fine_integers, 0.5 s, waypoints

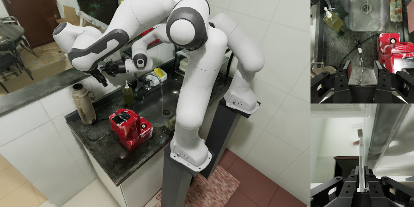R 692 297 310, 61 79 -3, -3 -1 -100, 8. L 445 430 416, 0 -34 -94, -100 0 0, 40. Camera -295 760 1007, 52 -49 -70, -69 -72 0
69240,29724,31041,-15319,5342,-4941,825,44517,42961,41603,20302,-20290,3541,4023

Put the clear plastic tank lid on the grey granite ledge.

70097,29950,30474,-15392,5437,-5268,33,44499,42956,41593,20305,-20307,3537,4023
